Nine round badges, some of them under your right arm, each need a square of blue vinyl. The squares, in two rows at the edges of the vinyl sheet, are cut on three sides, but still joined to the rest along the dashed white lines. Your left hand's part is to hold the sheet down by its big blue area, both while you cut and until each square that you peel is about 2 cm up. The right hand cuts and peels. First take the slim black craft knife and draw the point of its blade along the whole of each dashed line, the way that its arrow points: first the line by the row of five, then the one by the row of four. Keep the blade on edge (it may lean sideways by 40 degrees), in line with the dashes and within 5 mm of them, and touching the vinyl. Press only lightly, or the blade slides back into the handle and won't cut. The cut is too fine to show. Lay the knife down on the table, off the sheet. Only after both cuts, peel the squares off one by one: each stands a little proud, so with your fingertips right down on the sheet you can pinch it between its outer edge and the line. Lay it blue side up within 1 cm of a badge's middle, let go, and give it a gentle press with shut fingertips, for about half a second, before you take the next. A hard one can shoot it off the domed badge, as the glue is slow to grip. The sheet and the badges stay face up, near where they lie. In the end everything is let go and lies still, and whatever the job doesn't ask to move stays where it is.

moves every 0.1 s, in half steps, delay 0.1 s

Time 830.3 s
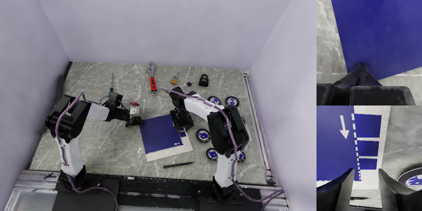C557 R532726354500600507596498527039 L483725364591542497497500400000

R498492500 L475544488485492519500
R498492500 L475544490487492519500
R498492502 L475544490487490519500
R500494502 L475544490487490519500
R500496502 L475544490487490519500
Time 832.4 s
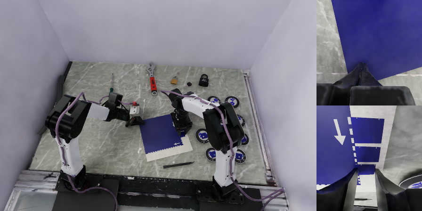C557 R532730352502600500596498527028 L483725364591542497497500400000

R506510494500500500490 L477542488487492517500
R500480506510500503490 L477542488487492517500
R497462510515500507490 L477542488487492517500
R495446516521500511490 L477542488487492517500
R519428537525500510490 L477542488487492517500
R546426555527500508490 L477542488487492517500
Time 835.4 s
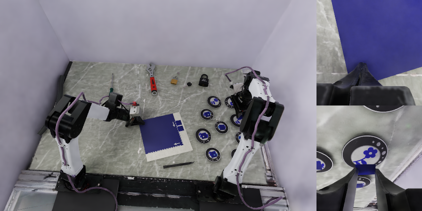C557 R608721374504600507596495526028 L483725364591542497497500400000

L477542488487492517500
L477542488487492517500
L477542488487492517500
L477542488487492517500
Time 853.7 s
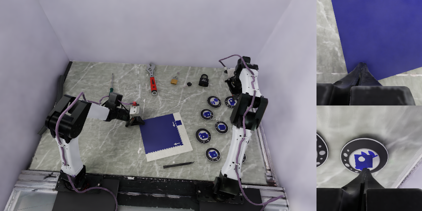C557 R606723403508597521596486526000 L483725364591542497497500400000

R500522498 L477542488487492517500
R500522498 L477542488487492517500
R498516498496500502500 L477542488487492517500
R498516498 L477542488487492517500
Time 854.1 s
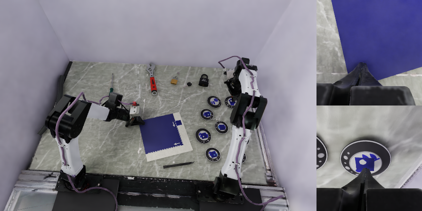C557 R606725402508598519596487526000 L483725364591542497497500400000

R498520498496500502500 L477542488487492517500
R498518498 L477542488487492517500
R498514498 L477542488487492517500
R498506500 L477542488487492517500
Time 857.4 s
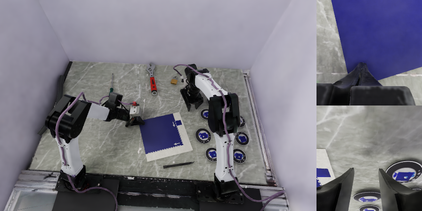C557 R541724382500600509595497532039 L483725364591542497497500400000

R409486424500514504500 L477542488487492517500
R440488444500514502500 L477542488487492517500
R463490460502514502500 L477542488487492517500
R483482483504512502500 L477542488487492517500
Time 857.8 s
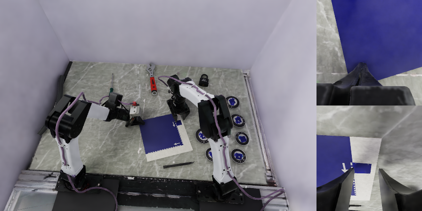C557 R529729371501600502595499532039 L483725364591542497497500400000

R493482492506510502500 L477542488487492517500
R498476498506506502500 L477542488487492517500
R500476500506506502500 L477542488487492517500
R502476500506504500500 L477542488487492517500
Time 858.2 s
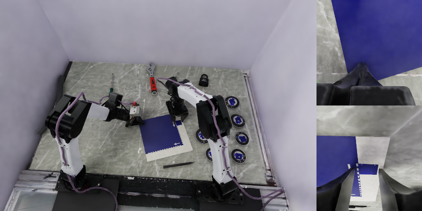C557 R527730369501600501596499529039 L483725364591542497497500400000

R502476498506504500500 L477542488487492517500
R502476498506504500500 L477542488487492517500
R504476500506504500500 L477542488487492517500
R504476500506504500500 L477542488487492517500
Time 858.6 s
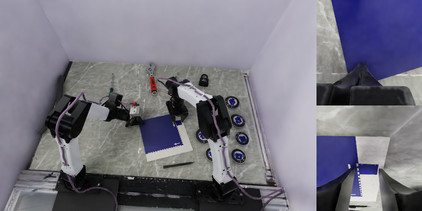C557 R527730369501600501596499528039 L483725364591542497497500400000

R502474502508502501500 L477542488487492517500
R500474504508500501500 L477542488487492517500
R500480506506500502500 L477542488487492517500
R501490508 L477542488487492517500
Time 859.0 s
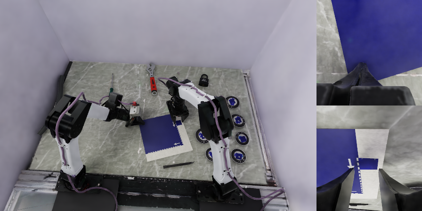C557 R527727369500600503596499527039 L483725364591542497497500400000

R500502504 L477542488487492517500
R500506502 L477542488487492517500
R500506502 L477542488487492517500
R502506502 L477542488487492517500
R502506502 L477542488487492517500
R500506502 L477542488487492517500
R500506502 L477542488487492517500
R500504502 L477542488487492517500
R500504502 L477542488487492517500
R500504502 L477542488487492517500
R498504502 L477542488487492517500
R500504502 L477542488487492517500
R500504500 L477542488487492517500
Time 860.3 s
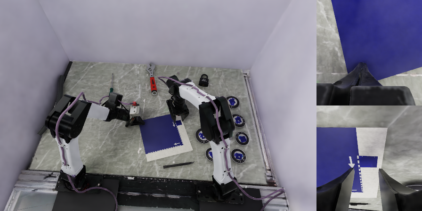C557 R527726369500600504596499527039 L483725364591542497497500400000

R500504498 L477542488487492517500
L477542488487492517500
L477542488487492517500
L477542488487492517500
L477542488487492517500
R504514496496500498500 L477542488487492517500
R506526494492500497500 L477542488487492517500
R507538489490500495500 L477542488487492517500
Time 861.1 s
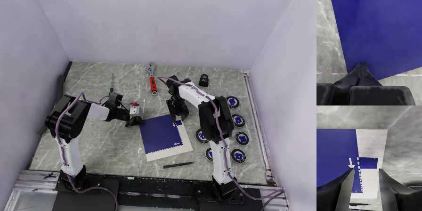C557 R528728369501600503596499527039 L483725364591542497497500400000

R507542487488500495500 L477542488487492517500
R507538485488500495500 L477542488487492517500
R509546483488500495500 L477542488487492517500
R509544483488500495500 L477542488487492517500
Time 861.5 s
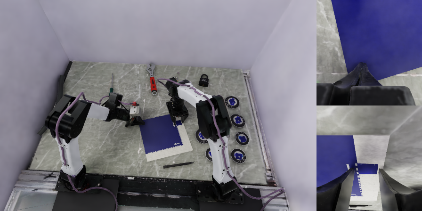C557 R528731368502600499596498527039 L483725364591542497497500400000

R509544483490500495500 L477542488487492517500
R507544483490500495460 L477542488487492517500
R509544483490500497460 L477542488487492517500
R509544483490500495472 L477542488487492517500
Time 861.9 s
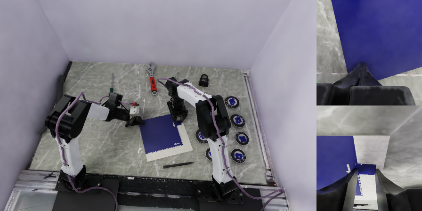C557 R528731368502600498596498527028 L483725364591542497497500400000

R509544481492500497472 L477542488487492517500
R509544481492500497472 L477542488487492517500
R504508494500500500490 L477542488487492517500
R498474504510500505490 L477542488487492517500
R497456510517500507490 L477542488487492517500
R495440514521500509490 L477542488487492517500
R517416543527500510490 L477542488487492517500
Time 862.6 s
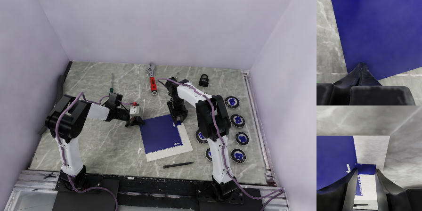C557 R528730368502600499596498527028 L483725364591542497497500400000

R539400572533500510490 L477542488487492517500
R581408599531500508490 L477542488487492517500
R616420616526500502490 L477542488487492517500
R642440609520498497490 L477542488487492517500
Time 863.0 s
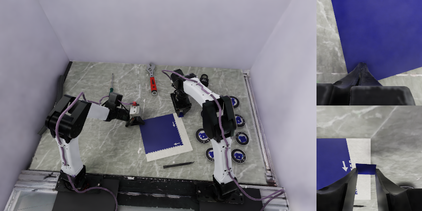C557 R535719382497599514597499524028 L483725364591541497497500400000

R651468592512494493490 L477542488487492517500
R655504568499490490490 L477542488487492517500
R656522554493488488490 L477542488487492517500
R645524538493488490490 L477542488487492517500
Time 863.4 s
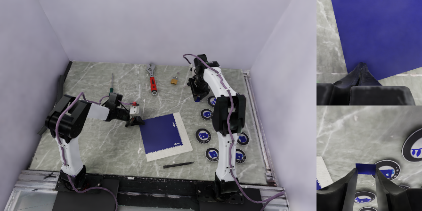C557 R559715399500598522598495521028 L483725364591541497497500400000

R632518527493488490490 L477542488487492517500
R599516513494490494490 L477542488487492517500
R573516507494490494490 L477542488487492517500
R542520497492490499490 L477542488487492517500
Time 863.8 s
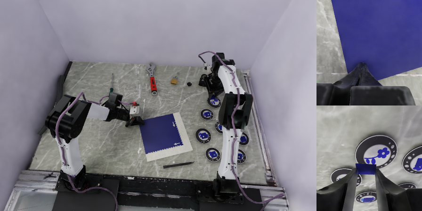C557 R578719404504598520597492522028 L483725364591541497497500400000

R524518492492490499490 L477542488487492517500
R512510493494492500490 L477542488487492517500
R508502495 L477542488487492517500
R506498496 L477542488487492517500
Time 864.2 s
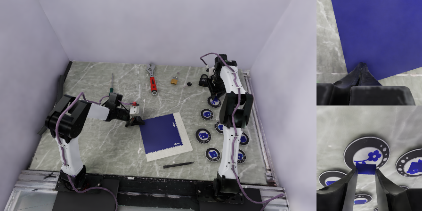C557 R580722403504598517596492525028 L483725364591541497497500400000

R506496498 L477542488487492517500
R506498496 L477542488487492517500
R506498496 L477542488487492517500
R506498496 L477542488487492517500
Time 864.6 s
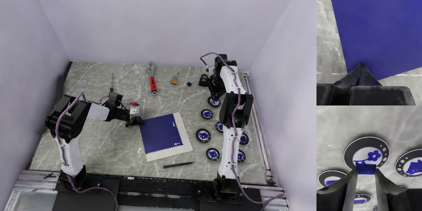C557 R580721403504599517596492526028 L483725364591541497497500400000

R504498498 L477542488487492517500
L477542488487492517500
L477542488487492517500
L477542488487492517500
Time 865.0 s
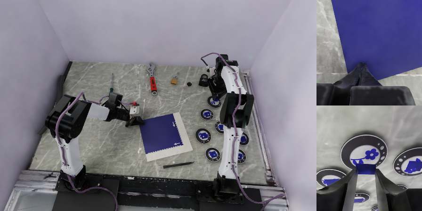C557 R581721402504599516596492526028 L483725364591541497497500400000

L477542488487492517500
L477542488487492517500
L477542488487492517500
L477542488487492517500
L477542488487492517500
R496510502 L477542488487492517500
R494518504 L477542488487492517500
R494526504498500500490 L477542488487492517500
R494534502496500500490 L477542488487492517500
R494536500 L477542488487492517500
R494530502496500500490 L477542488487492517500
R496518504 L477542488487492517500
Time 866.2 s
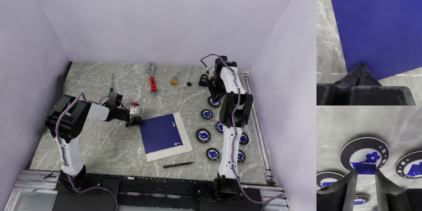C557 R581725402504599514596493527028 L483725364591541497497500400000

R496514504 L477542488487492517500
R494512504 L477542488487492517500
R494508504 L477542488487492517500
R494508504 L477542488487492517500
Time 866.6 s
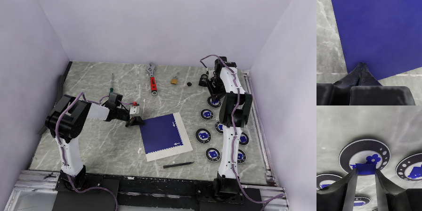C557 R581725402504599513596493527028 L483725364591541497497500400000

R496508504 L477542488487492517500
R496508504 L477542488487492517500
R498508504 L477542488487492517500
R498506502500500500514 L477542488487492517500
R500502500500500500509 L477542488487492517500
R500500500500500500509 L477542488487492517500
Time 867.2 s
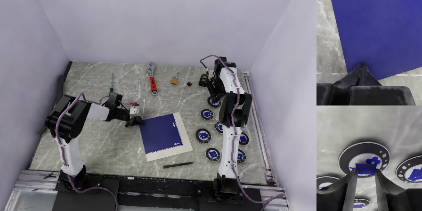C557 R581726402504599513596493527033 L483725364591541497497500400000

L475542488487492517500
L477542488487492517500
L477542488487492517500
R500460506510500499500 L477542488487492517500
R501422512518500499500 L477542488487492517500
R501420512518500499500 L477542488487492517500
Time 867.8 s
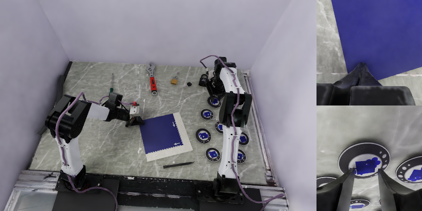C557 R581726403504599514596493527037 L483725364591541497497500400000

R501420512518500499500 L477542488487492517500
R501426510518500499500 L477542488487492517500
R501436508514500499500 L477542488487492517500
R500476500506500500462 L477542488487492517500
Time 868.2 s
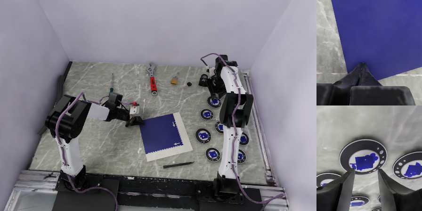C557 R581722404504598518596491526037 L483725364591541497497500400000

R500512494496500500462 L477542488487492517500
R499518492494500500477 L477542488487492517500
R499522490492500501500 L477542488487492517500
R499524490492500501500 L477542488487492517500
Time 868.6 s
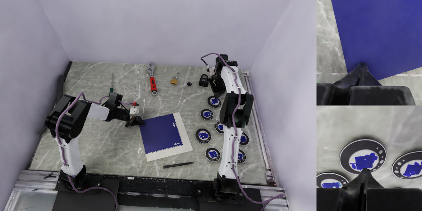C557 R581723404504598517596492526000 L483725364591541497497500400000

R499522490494500500500 L477542488487492517500
R499514492 L477542488487492517500
R499510492496500500500 L477542488487492517500
R499516490494500500500 L477542488487492517500
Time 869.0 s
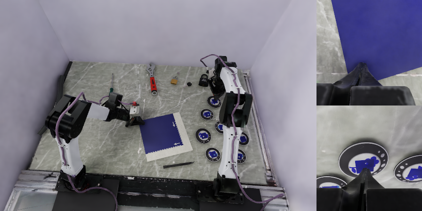C557 R581725404504599516596492526000 L483725364591541497497500400000

R499522488492500501500 L477542488487492517500
R499522488492500501500 L477542488487492517500
R499518488494500500500 L477542488487492517500
R499510490 L477542488487492517500
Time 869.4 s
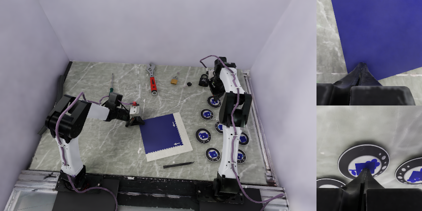C557 R581727403504599514596493527000 L483725364591541497497500400000

R499508490 L477542488487492517500
R499508490 L477542488487492517500
R499508490 L477542488487492517500
R499508490 L477542488487492517500
R499508492 L477542488487492517500
R500474498504500500500 L488516495495496508500
R500438504512500499500 L500492502502500500500
R500428506514500499500 L503456512514500495500
R501418508516500499500 L505422520524498492500
R490388505522500499500 L492386529526490494500
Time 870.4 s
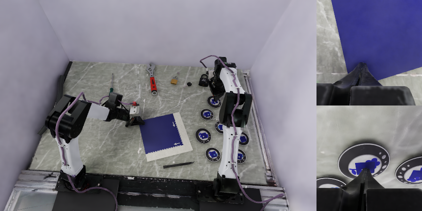C557 R581726403504599515596492526000 L483725364591541497497501400000

R480362499526500498500 L483350541528480496500
R450352473522500499500 L459348545514464503540
R425356455518502501500 L437368544499450508540
R415388436508502501540 L418402540483438513540
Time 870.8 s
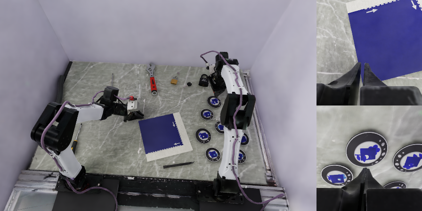C557 R576712402503597523596490527000 L480706367591541510507510401037

R421420429500504500540 L412424534475434514540
R446446436496506498540 L411434524471432514540
R464460444496508498540 L409434518471430512531
R485462459498510498540 L407434514473430510510
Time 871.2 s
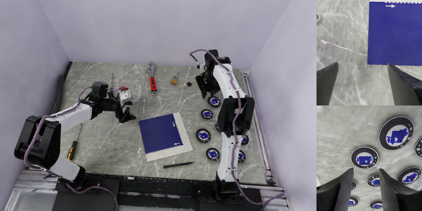C557 R562706393501598521595492530055 L468699369581551529535496407082

R496458468502510496531 L406432510474430508505
R501456482506508496510 L414438508480434507500
R503456486508506495505 L422442503482440505500
R505458490508504495500 L436450504488450505500
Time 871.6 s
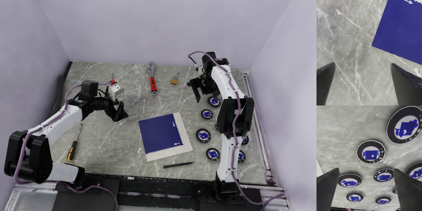C557 R562706390502598519596493528085 L457694367568560542561486422086

R505458492508504497500 L446452506494458502500
R506458494508504497500 L459454511500468502500
R506458494508504497500 L469452512504476500500
R506462494508504497500 L477454518510482499500
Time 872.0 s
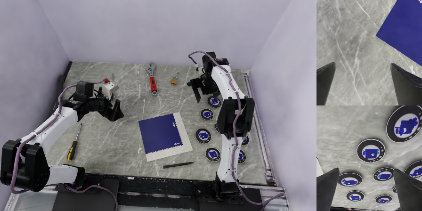C557 R562704390502598520596492527085 L452694366560566546572481434086

R504474496 L481452521512488499500
R502490496 L486450523516490499500
R500506498 L488450523516492499500
R500514498 L488450523518492499500
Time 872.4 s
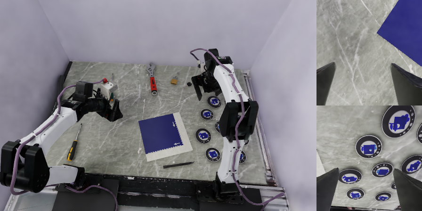C557 R563699389504597524596490525085 L451694365558567546574479436086

R500512500 L488448523518494499500
R500512502 L490452523516494499500
R498512502 L495466516512496499500
R500512502 L499490508
